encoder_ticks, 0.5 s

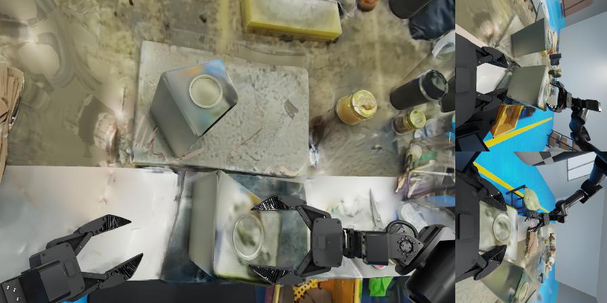R joints 5 -59 17 -141 -33 26 39, 285 -21 259, 11 90 -42, 99 -11 4, 92. L joints -39 95 -84 -125 46 -16 -23, 294 173 198, 28 -84 -47, -95 -32 0, 56. Camera 321 201 894, 18 -29 -94, -7 -96 29
2105,1381,2244,445,1675,2342,2496,92,1609,3133,1096,630,2576,1871,1791,56

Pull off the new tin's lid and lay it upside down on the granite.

2108,1385,2255,454,1687,2333,2499,92,1610,3133,1096,630,2576,1871,1791,55
